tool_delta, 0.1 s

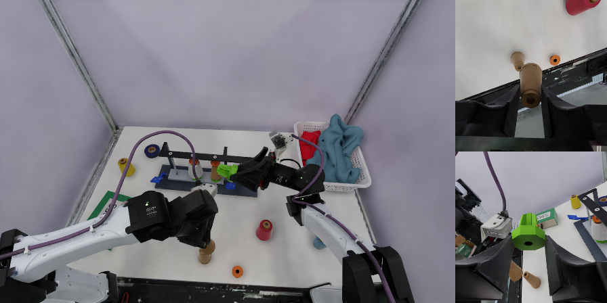R 26 530 357, -95 -20 23, 11 50 86, 47. L -68 644 216, 31 89 33, 92 -19 -34, 31. Camera 849, 0 77 63, 100 0 0

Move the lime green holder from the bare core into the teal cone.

R500500500500500500456 L491486516517501500469
